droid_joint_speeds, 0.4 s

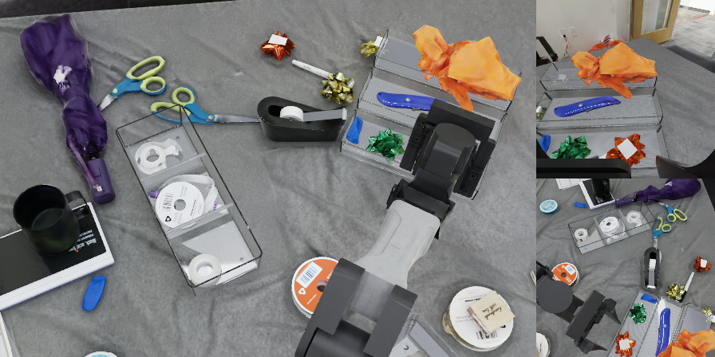R joints -35 142 110 5 -3 -1, 552 -373 104, 76 -47 -44, -53 -85 0, 70. Camera -27 -23 1091, 50 -5 -86, -10 -100 0

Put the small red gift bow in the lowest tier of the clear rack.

[0.00, 0.00, -0.01, 0.01, 0.01, -0.01, 0.06]
